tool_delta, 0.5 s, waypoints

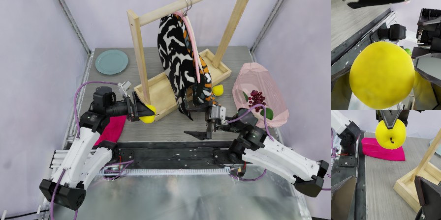R 87 635 280, -99 -8 12, 13 -22 97, 86. L -78 660 325, 91 30 29, 37 -91 -21, 75. Camera 902, -1 89 46, 100 1 0

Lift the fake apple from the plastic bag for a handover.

R514520443483462517501 L584431462531524510460
